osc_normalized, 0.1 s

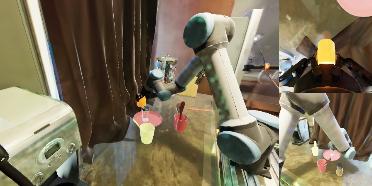R 646 -223 56, 50 -29 -82, 50 86 0, 60. Camera 213 622 504, 44 -81 -39, -88 -48 1

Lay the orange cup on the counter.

[0.001, 0.000, 0.033, 0.026, 0.052, 0.000, 0.52]
